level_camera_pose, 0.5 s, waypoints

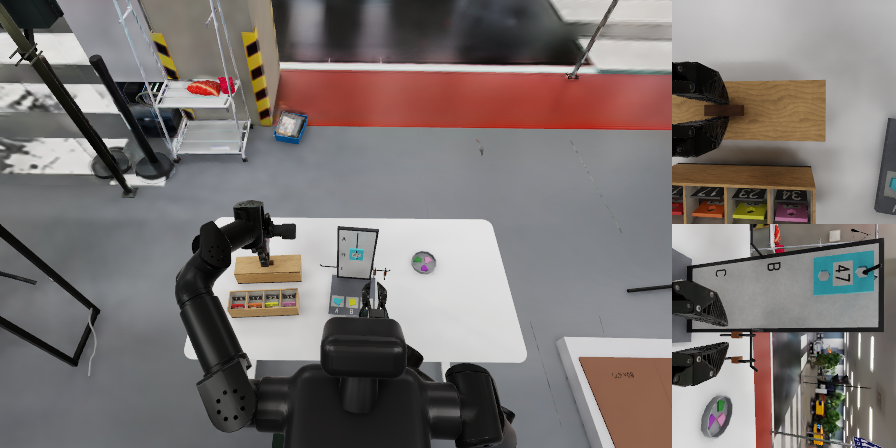R 132 1170 555, 8 17 98, 100 0 -8, 20. L -254 1224 673, 1 100 -4, 4 -4 -100, 14. Camera 1324, 0 82 57, 100 0 0
R533793389508517598600500492020 L437806418501600496504496400014

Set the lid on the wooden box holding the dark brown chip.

R533792389508517598600500491020 L436807418501600499504499400000
